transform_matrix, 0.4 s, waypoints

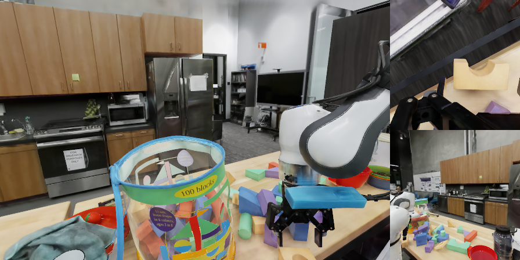R 202 206 61, -14 10 -98, 61 79 -1, 88. Camera 20 620 461, 81 -54 -24, -56 -83 -4
matrix: -0.776 0.614 -0.144 0.202 0.605 0.789 0.101 0.206 0.176 -0.009 -0.984 0.061; gripper: 0.088

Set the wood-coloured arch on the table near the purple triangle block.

matrix: -0.767 0.628 -0.133 0.201 0.618 0.779 0.111 0.209 0.173 0.004 -0.985 0.021
